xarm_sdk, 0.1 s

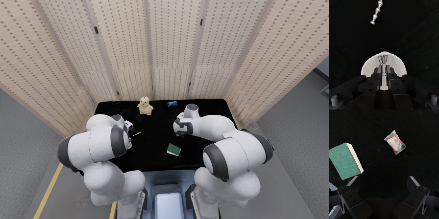R 409 -149 148, -2 0 -100, 72 -69 -2, 85. L 374 333 88, 0 -1 -100, -57 -82 0, 7. Camera -120 33 1109, 63 -1 -78, -1 -100 1
right.set_servo_cartesian([409.2, -148.7, 148.5, -179.1, 0.5, 46.1])
right.set_gripper_position(849)
left.set_servo_cartesian([374.2, 333.4, 87.6, 179.8, -0.2, -34.6])
left.set_gripper_position(69)

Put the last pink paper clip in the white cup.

right.set_servo_cartesian([382.2, -129.3, 131.9, -179.9, -0.1, 52.0])
right.set_gripper_position(848)
left.set_servo_cartesian([376.6, 334.6, 83.2, 179.8, -0.2, -35.0])
left.set_gripper_position(1)
